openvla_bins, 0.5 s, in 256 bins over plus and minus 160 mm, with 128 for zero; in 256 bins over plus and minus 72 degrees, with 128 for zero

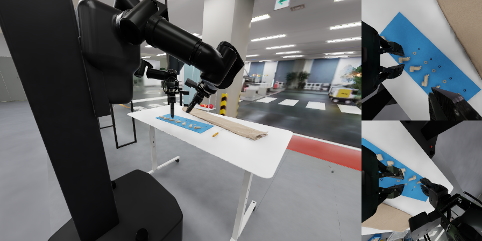R 48 -69 959, -48 58 66, 26 -62 74, 18. L -65 -29 1047, -1 95 33, 4 33 -94, 29. Camera 361, 0 -94 -33

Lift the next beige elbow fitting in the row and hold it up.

103 124 153 128 128 128 53 95 109 152 128 110 121 80
